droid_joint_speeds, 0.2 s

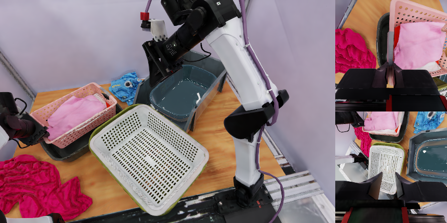R joints 30 112 151 -91 -23 -1, 303 -59 364, 29 62 -73, 67 -68 -31, 40. L joints 13 79 60 -34 0 -27, 336 365 145, 58 13 -80, 55 -79 27, 10. Camera -121 -3 717, 63 -14 -76, -21 -98 0

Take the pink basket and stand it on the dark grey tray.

[0.00, 0.00, 0.00, 0.00, 0.00, 0.00, 0.54, -0.02, 0.08, -0.51, 0.63, -0.01, 0.02, 1.00]
